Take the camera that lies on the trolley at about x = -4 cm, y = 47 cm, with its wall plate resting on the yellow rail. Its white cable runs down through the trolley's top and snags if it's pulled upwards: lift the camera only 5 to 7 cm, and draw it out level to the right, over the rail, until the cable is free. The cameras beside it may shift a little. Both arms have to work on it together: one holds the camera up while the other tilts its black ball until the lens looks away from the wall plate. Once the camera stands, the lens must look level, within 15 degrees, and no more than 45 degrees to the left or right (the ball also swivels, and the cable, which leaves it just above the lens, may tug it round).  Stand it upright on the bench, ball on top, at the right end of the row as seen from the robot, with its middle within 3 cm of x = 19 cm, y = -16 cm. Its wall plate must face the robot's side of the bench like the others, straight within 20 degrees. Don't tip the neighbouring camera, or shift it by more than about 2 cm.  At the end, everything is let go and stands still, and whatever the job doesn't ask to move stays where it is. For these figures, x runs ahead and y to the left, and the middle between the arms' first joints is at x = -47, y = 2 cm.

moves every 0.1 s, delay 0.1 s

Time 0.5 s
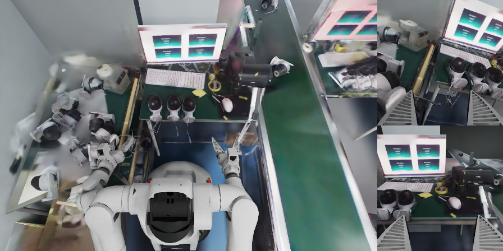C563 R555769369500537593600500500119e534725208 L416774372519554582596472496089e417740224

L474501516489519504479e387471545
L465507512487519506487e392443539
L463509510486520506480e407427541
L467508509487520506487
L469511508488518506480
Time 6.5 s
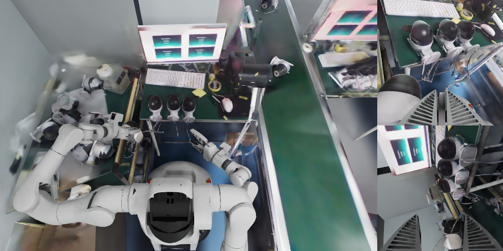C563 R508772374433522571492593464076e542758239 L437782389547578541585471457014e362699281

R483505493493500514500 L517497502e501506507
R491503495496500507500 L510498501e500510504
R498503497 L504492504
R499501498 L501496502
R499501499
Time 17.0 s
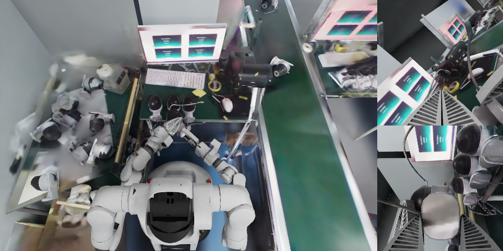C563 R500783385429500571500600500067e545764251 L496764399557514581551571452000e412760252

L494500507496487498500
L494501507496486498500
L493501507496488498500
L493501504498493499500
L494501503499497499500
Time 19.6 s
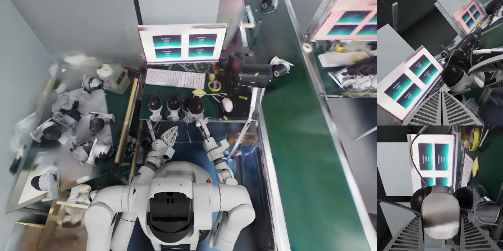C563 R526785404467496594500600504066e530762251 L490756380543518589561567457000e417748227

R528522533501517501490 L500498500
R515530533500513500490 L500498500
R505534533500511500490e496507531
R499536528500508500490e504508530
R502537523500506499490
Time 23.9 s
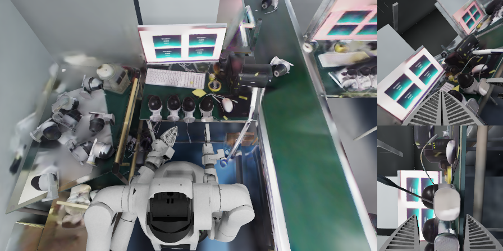C563 R537813408496495600500600505083e530764258 L490756380543517589561567457000e417747227

hold
hold
hold
hold
hold
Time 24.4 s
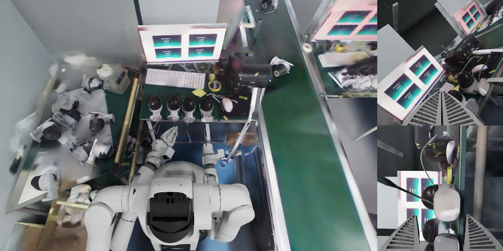C563 R537813408496495600500600505083e530764258 L490756380543517589561567457000e417747227

hold
hold
hold
hold
hold
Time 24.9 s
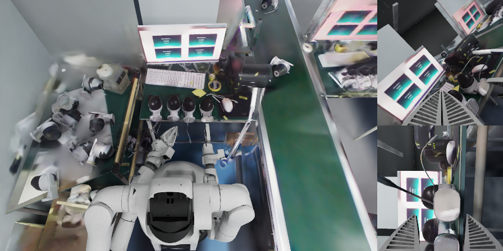C563 R537813408496495600500600505083e530764258 L490756380543517589561567457000e417747227

hold
hold
hold
hold
hold
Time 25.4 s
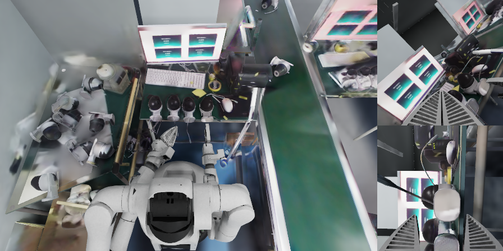C563 R537813408496495600500600505083e530764258 L490756380543517589561567457000e417747227

done
